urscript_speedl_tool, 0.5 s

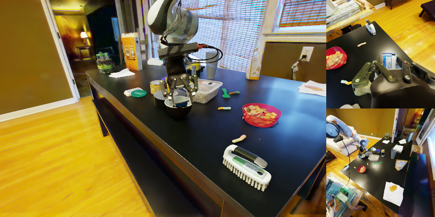R 57 237 514, 11 73 -67, -99 9 -6, 64. Camera 322, -3 44 90, 100 6 0

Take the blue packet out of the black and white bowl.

speedl(in_tool([0.000, 0.000, 0.001, -0.01, 0.01, 0.01]), a=5)
rq_move(237)
